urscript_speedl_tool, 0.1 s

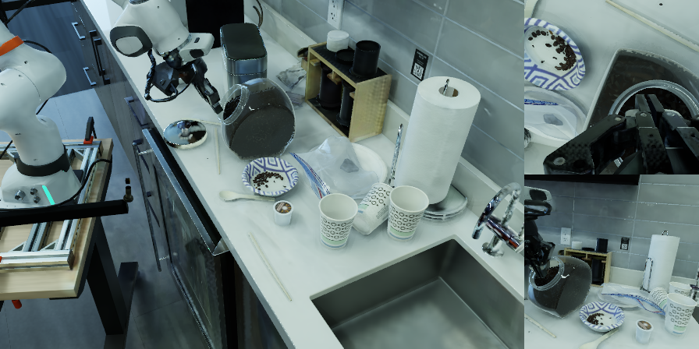R -117 756 1150, 43 90 4, -48 19 86, 7. Camera 921, 0 65 76, 100 0 0

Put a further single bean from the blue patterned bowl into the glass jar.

speedl(in_tool([-0.015, 0.003, 0.040, -0.02, 0.01, 0.00]), a=5)
rq_move(254)
